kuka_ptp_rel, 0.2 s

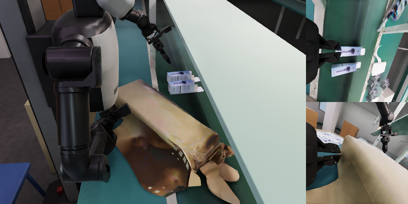R joints -5 -34 88 -110 -61 -2 -6, 43 197 66, 12 94 -33, 48 -34 -81, 3. L joints 85 81 65 -84 93 34 -16, 387 602 124, 55 -15 -82, 10 -97 24, 3. Camera 181 -809 818, 6 81 -58, 100 -7 0

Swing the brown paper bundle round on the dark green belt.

R: PTP_REL {A1 0.11, A2 0.47, A3 -0.03, A4 0.57, A5 0.39, A6 -0.49, A7 0.17}
R: GRIP(3.4)
